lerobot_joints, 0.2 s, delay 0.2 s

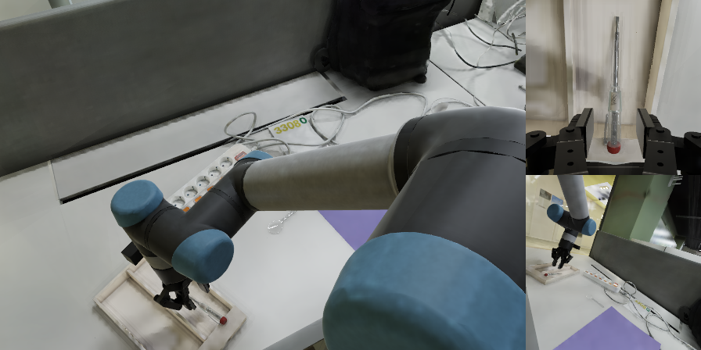R joints -155 -66 111 -121 -91 -3, 393 323 84, -21 -11 -97, 46 -89 0, 34. Camera 77 339 853, 54 -28 -80, -47 -88 0
{"j1.pos": -155.4, "j2.pos": -65.8, "j3.pos": 110.6, "j4.pos": -121.2, "j5.pos": -90.8, "j6.pos": -3.0, "grip.pos": 40}

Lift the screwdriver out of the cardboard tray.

{"j1.pos": -155.7, "j2.pos": -62.4, "j3.pos": 114.8, "j4.pos": -128.9, "j5.pos": -90.6, "j6.pos": -2.2, "grip.pos": 39}
